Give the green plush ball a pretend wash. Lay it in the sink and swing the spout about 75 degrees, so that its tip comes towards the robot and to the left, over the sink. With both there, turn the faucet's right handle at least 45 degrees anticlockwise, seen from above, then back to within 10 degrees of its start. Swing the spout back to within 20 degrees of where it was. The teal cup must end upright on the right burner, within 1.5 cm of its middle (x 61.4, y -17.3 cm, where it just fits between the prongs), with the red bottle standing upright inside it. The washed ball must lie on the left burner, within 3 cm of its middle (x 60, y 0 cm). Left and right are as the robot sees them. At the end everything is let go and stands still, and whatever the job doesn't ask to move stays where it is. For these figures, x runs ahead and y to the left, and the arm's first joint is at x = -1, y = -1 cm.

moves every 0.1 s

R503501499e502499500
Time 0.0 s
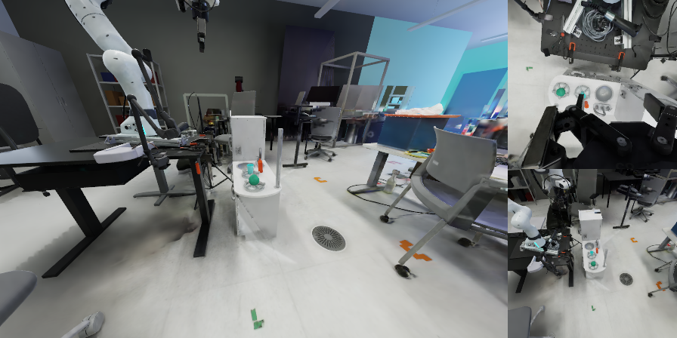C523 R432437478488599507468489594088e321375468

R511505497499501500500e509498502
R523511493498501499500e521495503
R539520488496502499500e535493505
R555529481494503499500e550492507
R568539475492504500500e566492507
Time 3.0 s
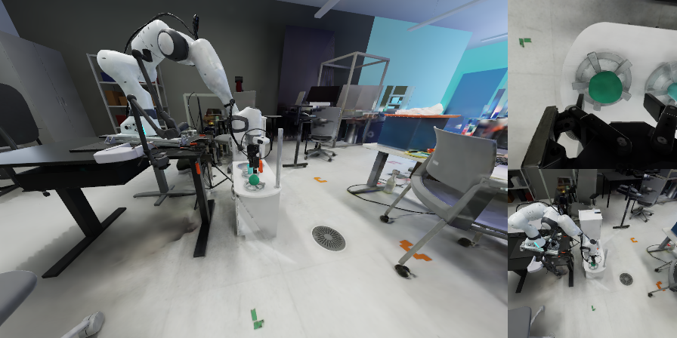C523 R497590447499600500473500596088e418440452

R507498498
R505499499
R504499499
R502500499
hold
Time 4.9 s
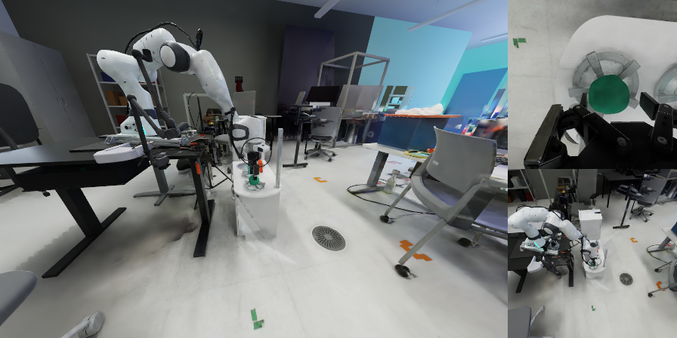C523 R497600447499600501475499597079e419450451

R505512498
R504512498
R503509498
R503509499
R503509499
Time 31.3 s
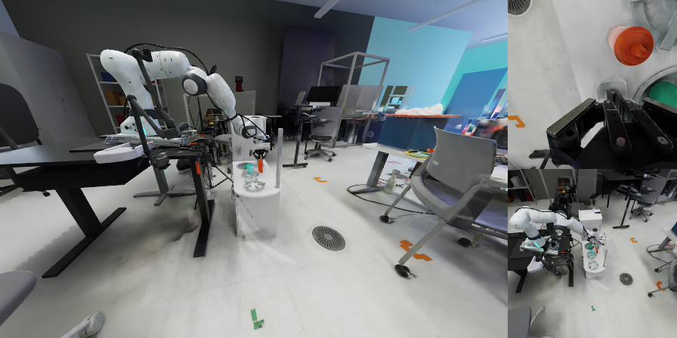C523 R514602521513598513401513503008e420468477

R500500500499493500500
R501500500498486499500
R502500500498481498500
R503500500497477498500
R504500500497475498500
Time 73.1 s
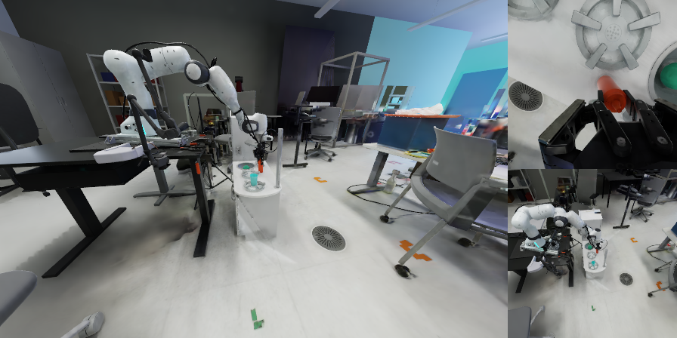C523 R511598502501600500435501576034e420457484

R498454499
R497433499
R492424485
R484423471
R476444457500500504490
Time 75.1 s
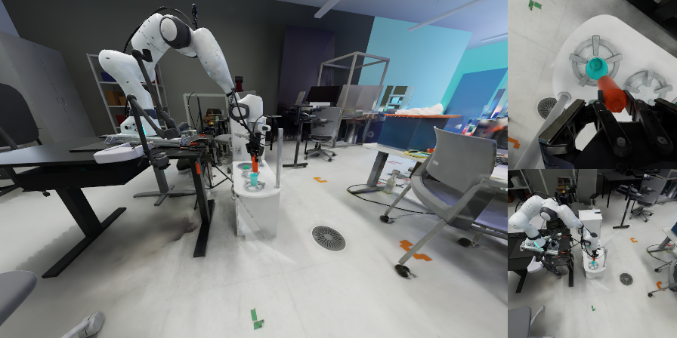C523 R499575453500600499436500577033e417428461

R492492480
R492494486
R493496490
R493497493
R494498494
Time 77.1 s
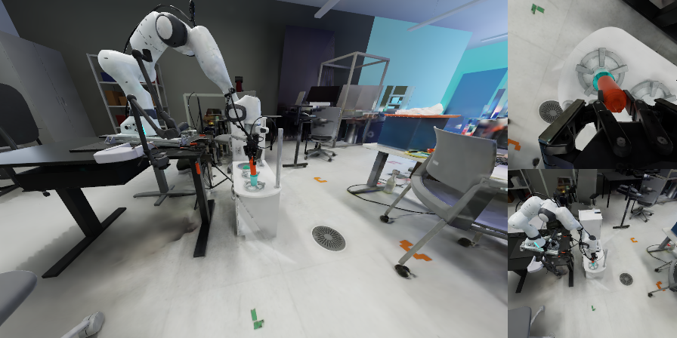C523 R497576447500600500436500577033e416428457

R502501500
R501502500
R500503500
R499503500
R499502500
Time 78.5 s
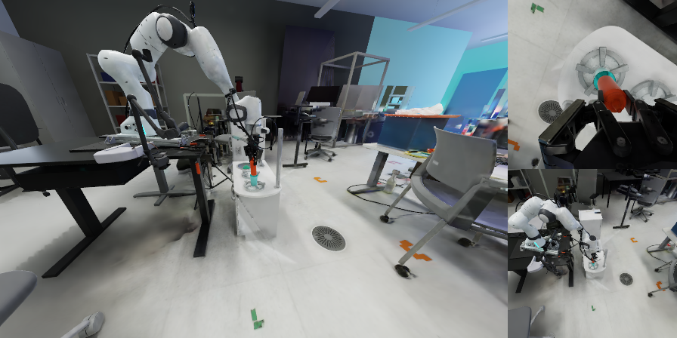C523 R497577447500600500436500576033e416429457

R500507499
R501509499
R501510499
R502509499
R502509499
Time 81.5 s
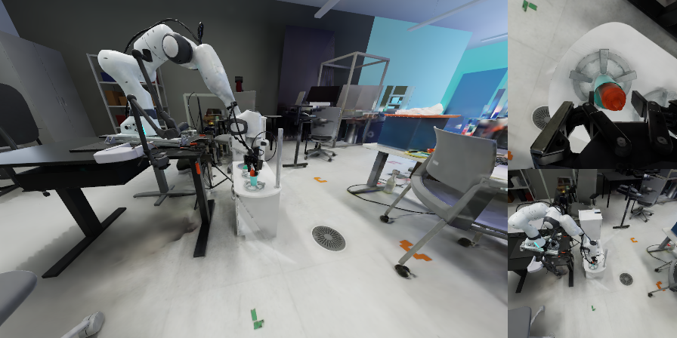C523 R497593447498600501436498577060e419443456

R503502499
R502501499
hold
hold
hold
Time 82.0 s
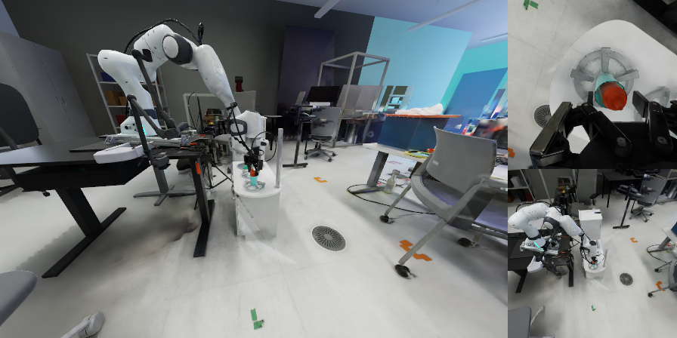C523 R497593447500600500436499577062e419443456

hold
hold
hold
hold
hold
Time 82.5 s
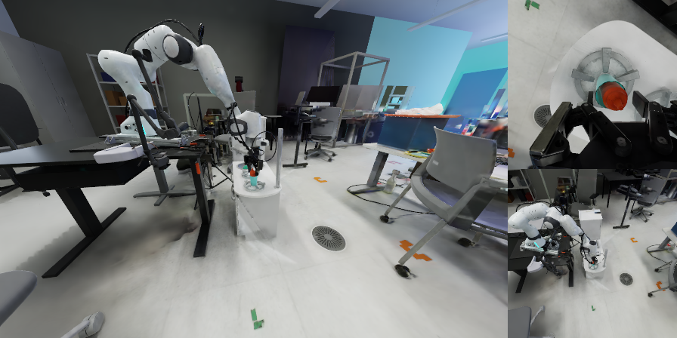C523 R497593446500600500435500576062e419442457

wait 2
R499489500
R499478500500502500500
R498458505500503500518
R496440510500505500518
R489444525501505501515
R483455539501505502506
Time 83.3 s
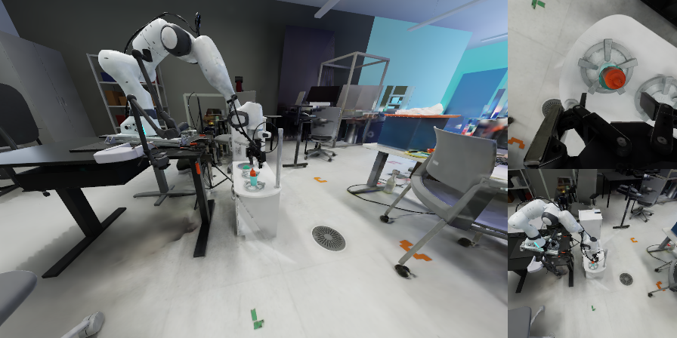C523 R501581449503600499438503578080e418435459

R477469548501505504500
R477482538501504504500
R478489537501504503500
R479492536501504503500
R481492540501504502500
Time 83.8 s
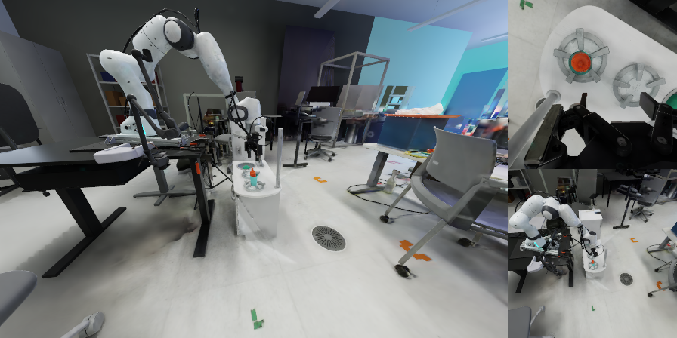C523 R497578465501600500440501580079e417428467

R484492531501503501500
R485491534500504501500
R485491537500504501500
R485491542500504501500
R487491533500504500500
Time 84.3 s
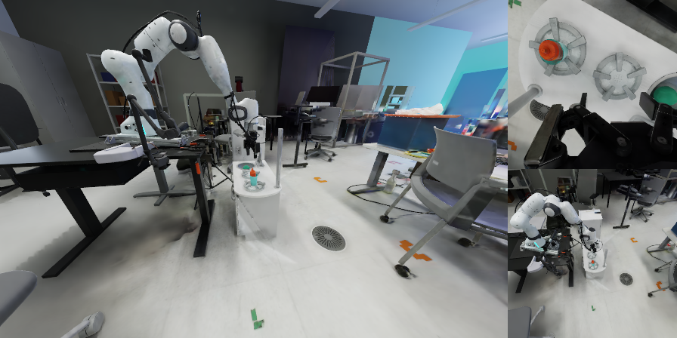C523 R494578479500600499443501582079e417427474

R486491534500504500500
R486491535501504501500
R485491540501504501500e494487518
R487491531501504501500
R486491533501504501500
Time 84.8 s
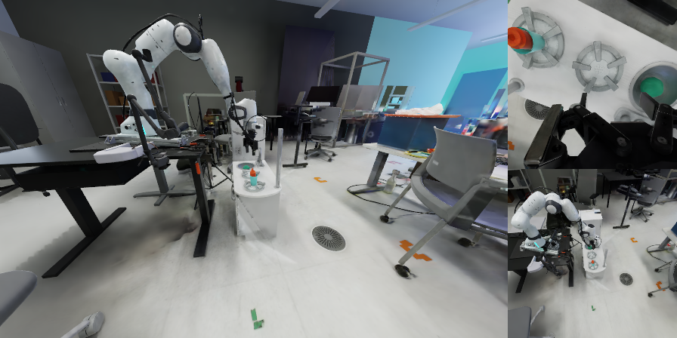C523 R492577492500600499445501584079e416426482

R486492536501504501500
R485492542501504501500
R486492533501503501500
R486494535501503501500
R486496536500504501500
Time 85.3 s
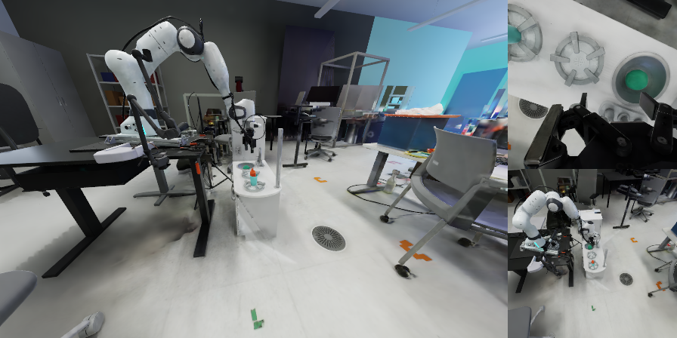C523 R490577508501600500448501585079e415426489

R486498540500505501500
R488498531500504501500
R490505531500504501500
R491513531500504501500
R492520534500505501500
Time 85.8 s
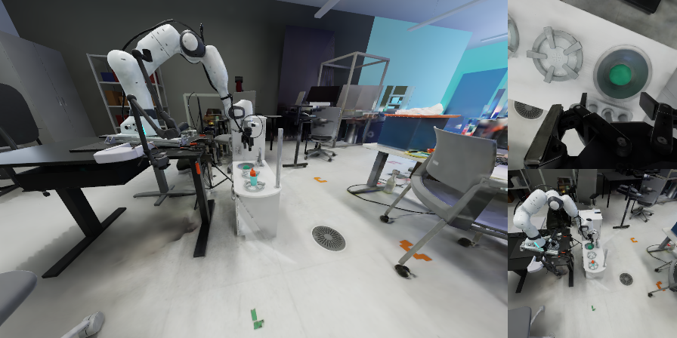C523 R486578521500600499451501587079e413427497

R495519526501504501500
R497527522501504501500
R499534519501504500500
R500541519500504500500
R500533515500504500500
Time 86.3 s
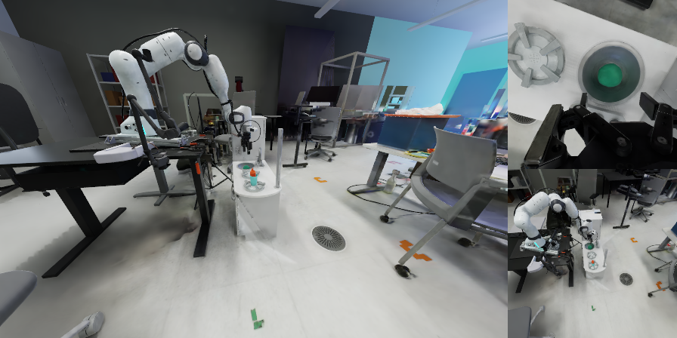C523 R483588530500600499454500589079e414435502

R501535512500503500500
R503533509501503500500
R504532506501503500500
R504529504501503500500
R503525504
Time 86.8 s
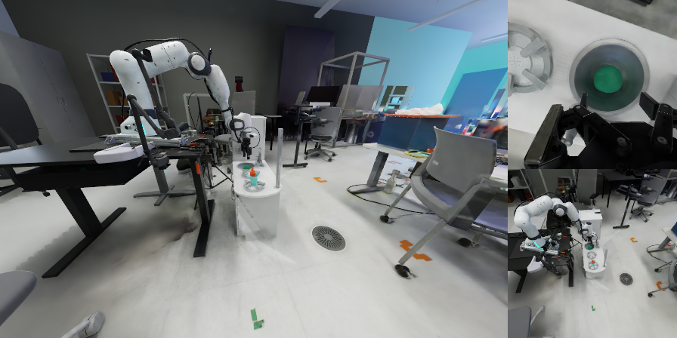C523 R483598532500600499455501589079e414445504

R501521504
R500516503
R499513503
R498512503
R499509502
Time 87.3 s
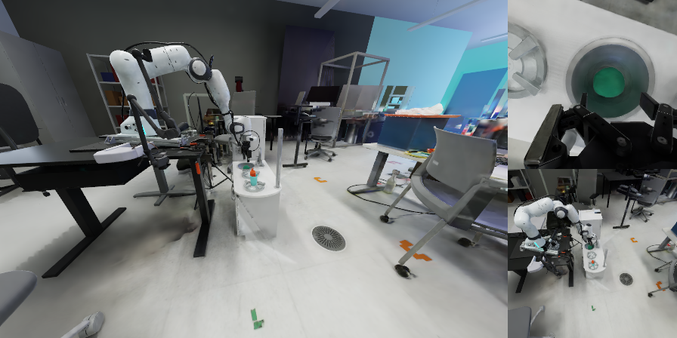C523 R483604532500600499455501589079e415451505

R499506502
R500504502
R500503502
R500502502
R500502502
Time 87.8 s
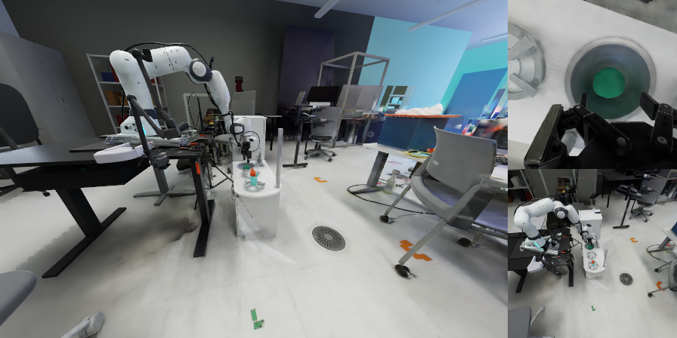C523 R483606533500600499456500590079e415452505

R500502502
R501503501
R503505501
R503504500
R502503500
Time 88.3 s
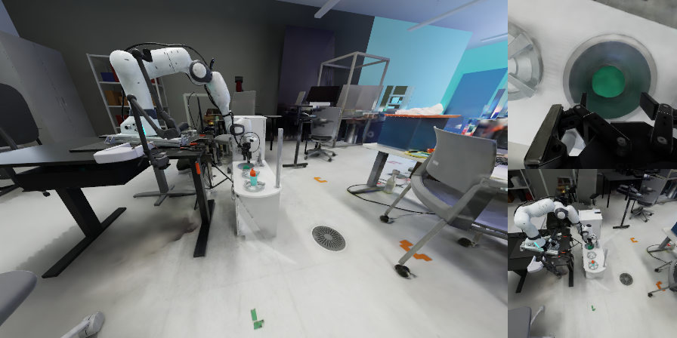C523 R483607533500600500457500590079e415454505

hold
hold
hold
R499499498
R498499498
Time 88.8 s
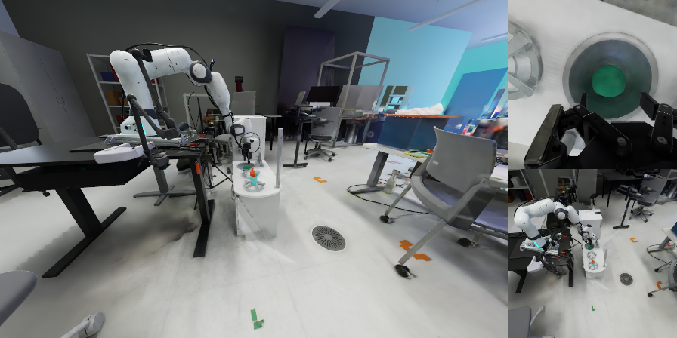C523 R484607533500600500457500590079e415454505

R498499499
hold
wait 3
R499507500
R497516501
R498526501
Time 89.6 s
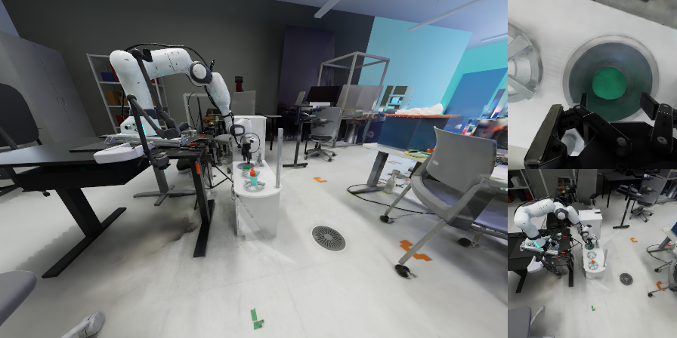C523 R483608533499600500457500590079e415455505

R499533502
R500534503
R502527503
R503522504
R504518504
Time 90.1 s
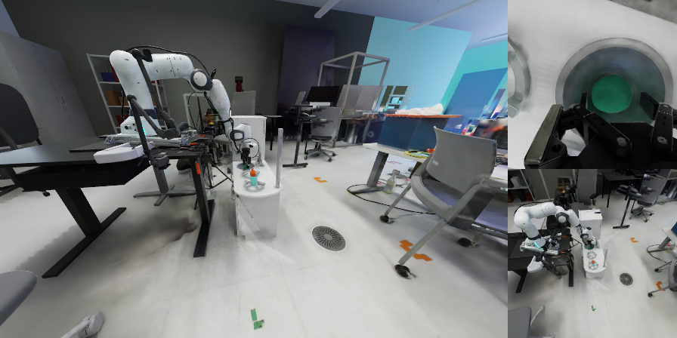C523 R482618532499600499456500590079e414464505

R504516504
R504515503
R503513503
R503513503
R502513502
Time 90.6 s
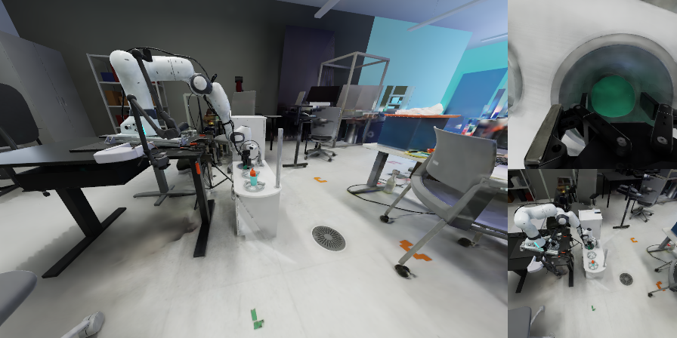C523 R482622533499600499456500590079e413469504

R502510502
R502508502
R502506502
R502505502
R501504502
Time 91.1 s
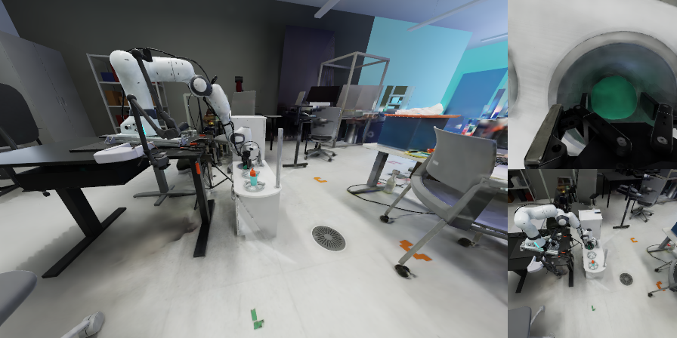C523 R482623533499600499456500590079e413471504

R501504501500501499496
R500504501
R500503501500501499494
R501502501
hold
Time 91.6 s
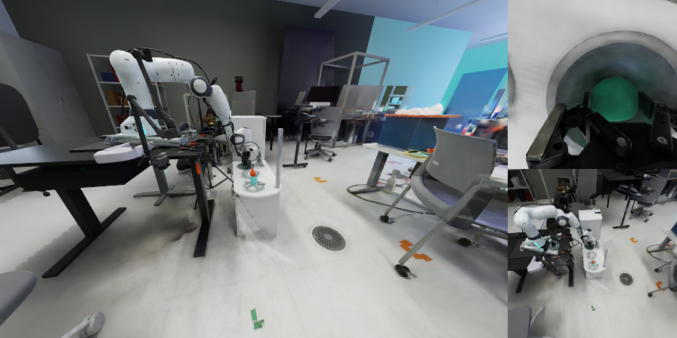C523 R482625533499600500457500590073e413472504

R501501501
R501500501500500500460
R500500500500500500460
R500500500500500500460
R500500499500500500460
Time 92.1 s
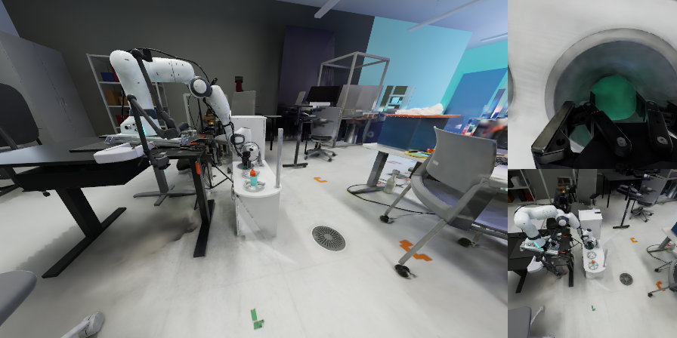C523 R483625533500600500457500590056e413473504

R500500499500500500460
R500500499500500500460
R500500499500500500460
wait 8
R499489500
R499478500
R499457500
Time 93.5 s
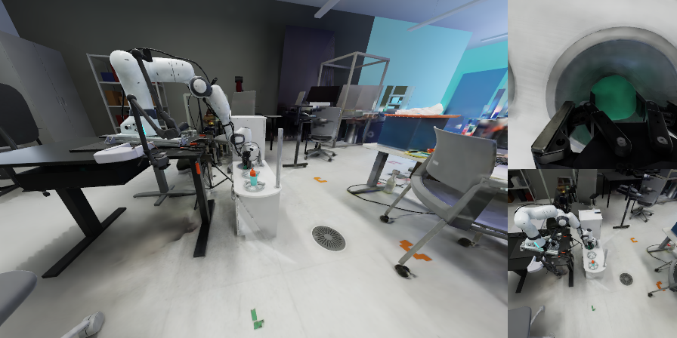C523 R483624533500600500457500590056e413472504

R498437499
R496422491
R494414482
R491429468
R489446457
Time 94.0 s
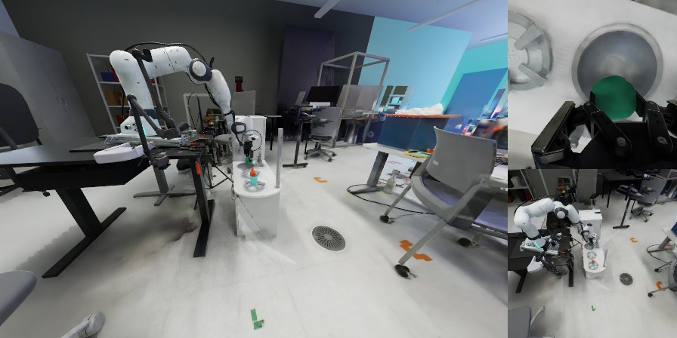C523 R488602530502600500459501591056e415451503

R488463450500499503490
R488477462501498503490
R491485464501498502490
R494489465501497501490
R497491462501497501490
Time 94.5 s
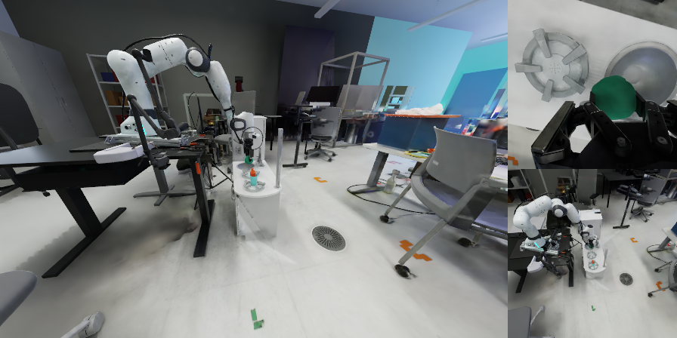C523 R489597513500600499460501591056e417443496

R497490471501497501490
R499490468501497500490
R500489466501497500490
R501489461501497500490
R500489470501497501490
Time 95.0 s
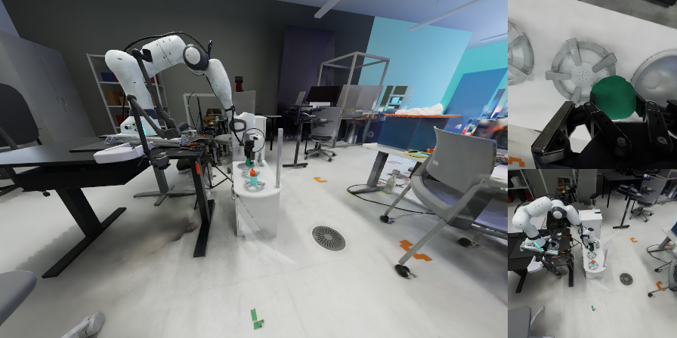C523 R491597499500600499460501592056e419443489

R500496471501497501490
R499501475501497501490
R499505478501496501490
R499507483501496500490
R500511490502496500490
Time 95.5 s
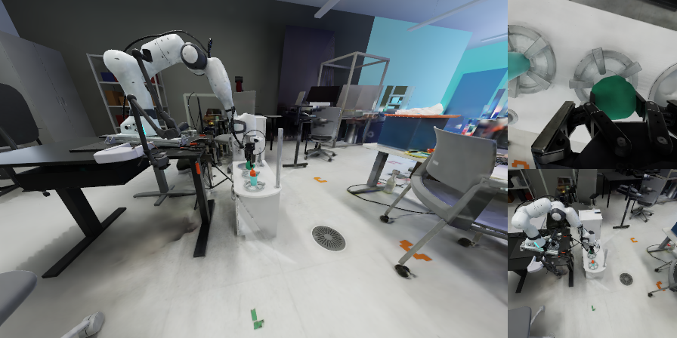C523 R491598489500600498460501592056e420443483

R501513496502497500490
R503514501502497499490
R504513503501497499490
R502511504501496499490
R500509504501496499490
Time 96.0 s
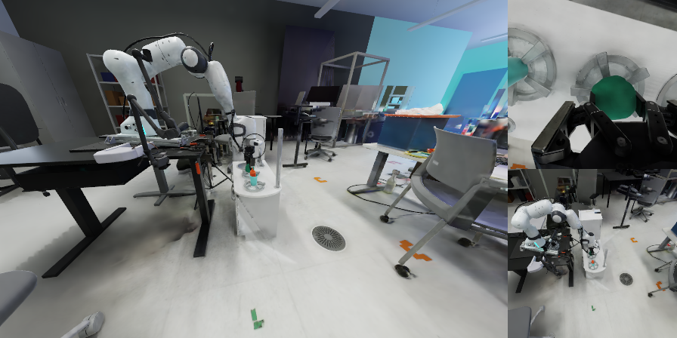C523 R490603487499600499460501592056e421447482

R501505503501497499490
R502502503501497499490
R503500503501497499490
R503500503501497499490
R503500503501497499490
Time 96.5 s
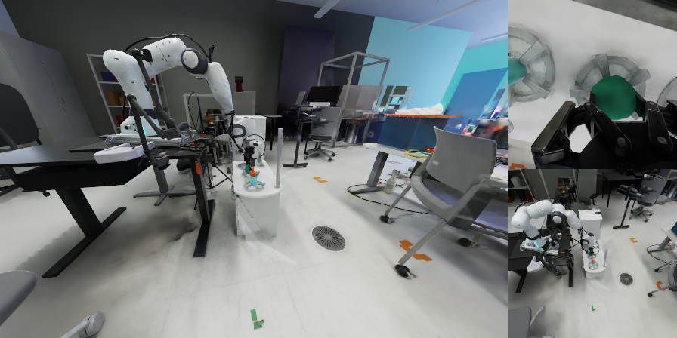C523 R490604487500600499459501591056e421448482

R503501503
R502501502
R503503501
R504504501
R504504501501499500523
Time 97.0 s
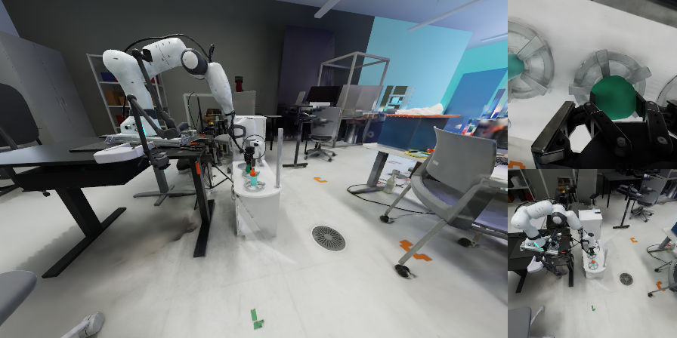C523 R491604488500600499458501591056e421449481

R502503501500499501523
R501502500500499501523
R500501500500499501517
R499500500500499501508
hold
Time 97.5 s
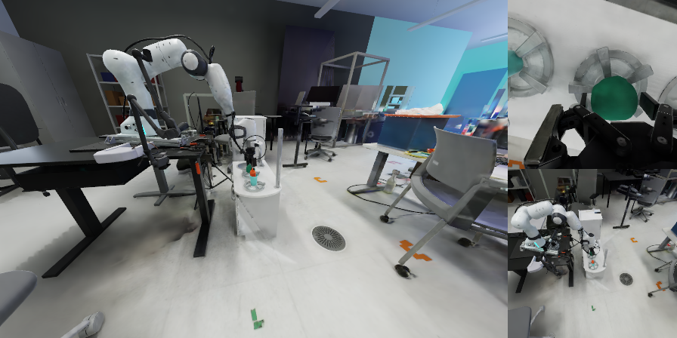C523 R492605488501600500457501590079e421450481

hold
hold
hold
hold
hold
hold
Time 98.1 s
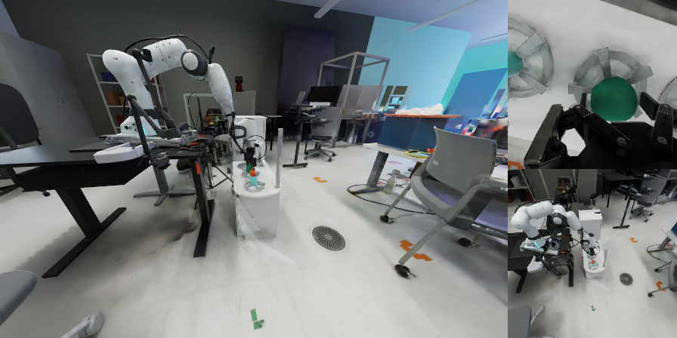C523 R492605488500600500457500590079e421450481

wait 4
R500491500500501500509
R500482500500501500509
R500465500500501500507
R498449500
R494438500
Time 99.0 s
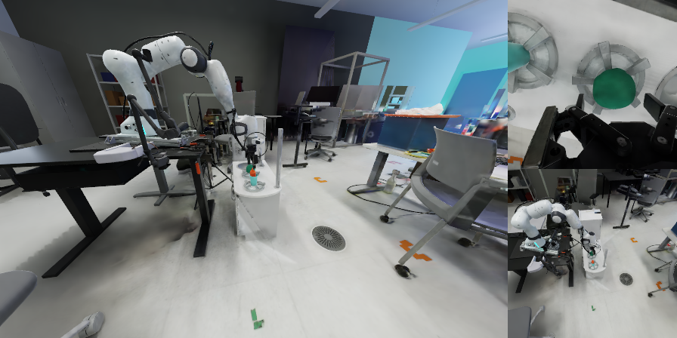C523 R495598488501600500457501590088e420445480

R490433499
R487442499
R484452499
R484470500
R484483500
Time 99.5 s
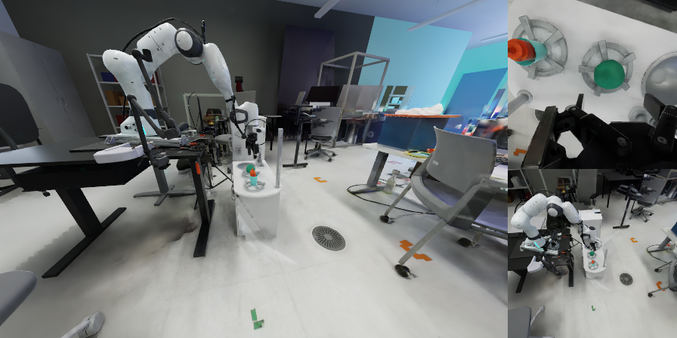C523 R495582488501600500457501590088e418431480

R486491500
R488495500
R491495500
R493494500
R494493500
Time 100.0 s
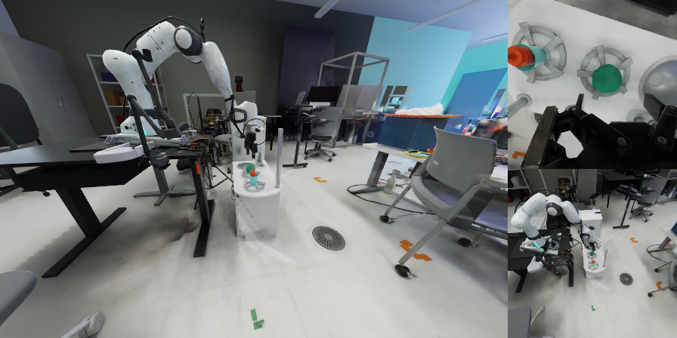C523 R493581488499600500457500590088e417429480

R496494500
R498496500
hold
hold
R502502501
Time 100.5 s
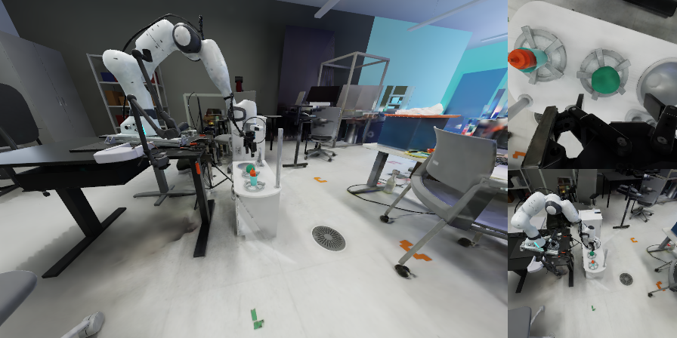C523 R491579488499600500457500590088e417427480

R502502501
R502502501
R502502501
R502502501
R502502501
R501502500
R501502500
R501502500
R501502500
R501502500
R502502500
R502502500
R502501500
R502501500
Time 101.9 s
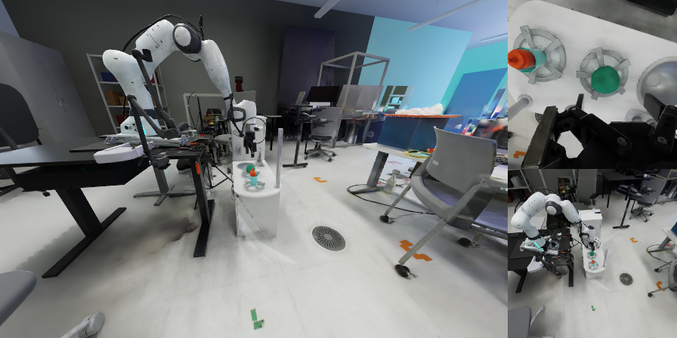C523 R491580488500600500458500591088e417427480

R502501500
hold
hold
hold
hold
